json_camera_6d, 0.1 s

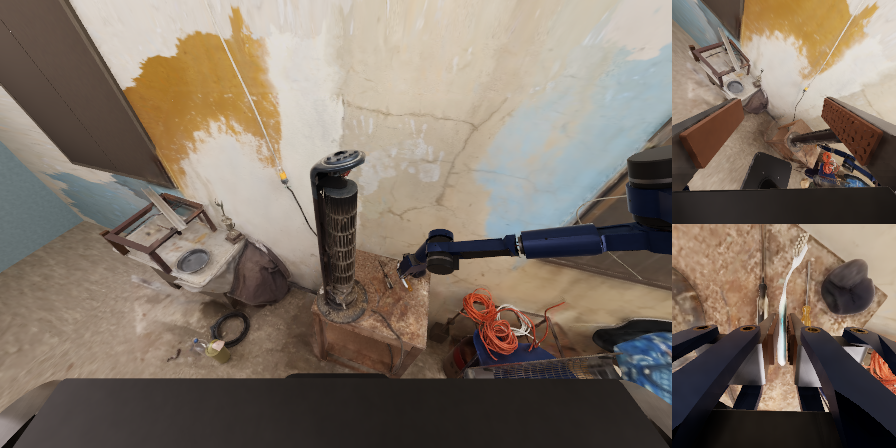R 262 203 893, -6 51 86, 97 -17 17, 8. L -487 -140 237, 7 -5 100, 83 -55 -9, 75. Base. Camera 858, 0 -71 -71
{"right": {"position": [0.262, 0.203, 0.893], "rotation": [-0.232, -0.844, 0.483, 0.971, -0.172, 0.166], "gripper": 0.008}, "left": {"position": [-0.487, -0.140, 0.237], "rotation": [-0.551, -0.835, -0.001, 0.832, -0.549, -0.086], "gripper": 0.075}, "base": [0.000, 0.000, 0.000]}

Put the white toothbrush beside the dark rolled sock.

{"right": {"position": [0.261, 0.201, 0.902], "rotation": [-0.239, -0.843, 0.482, 0.969, -0.178, 0.171], "gripper": 0.000}, "left": {"position": [-0.487, -0.140, 0.237], "rotation": [-0.551, -0.835, -0.003, 0.832, -0.549, -0.085], "gripper": 0.075}, "base": [0.000, 0.000, 0.000]}
